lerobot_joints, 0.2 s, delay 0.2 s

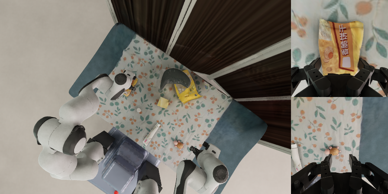R joints 12 -12 -18 -142 -5 130 -47, 450 -300 222, 0 0 -100, -1 -100 0, 41. L joints 32 32 -23 -124 25 151 -58, 554 319 11, 0 0 -100, 6 -100 0, 85. Camera 518 121 1217, 3 3 -100, 56 -83 0
{"right_j1.pos": 12.2, "right_j2.pos": -12.2, "right_j3.pos": -18.1, "right_j4.pos": -141.8, "right_j5.pos": -5.1, "right_j6.pos": 130.2, "right_j7.pos": -46.9, "right_grip.pos": 49, "left_j1.pos": 31.7, "left_j2.pos": 31.7, "left_j3.pos": -22.6, "left_j4.pos": -123.5, "left_j5.pos": 24.8, "left_j6.pos": 150.8, "left_j7.pos": -58.2, "left_grip.pos": 100}

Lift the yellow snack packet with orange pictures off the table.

{"right_j1.pos": 12.3, "right_j2.pos": -12.2, "right_j3.pos": -18.1, "right_j4.pos": -141.8, "right_j5.pos": -5.1, "right_j6.pos": 130.2, "right_j7.pos": -46.9, "right_grip.pos": 49, "left_j1.pos": 32.8, "left_j2.pos": 29.5, "left_j3.pos": -24.0, "left_j4.pos": -124.3, "left_j5.pos": 23.2, "left_j6.pos": 149.2, "left_j7.pos": -57.0, "left_grip.pos": 99}
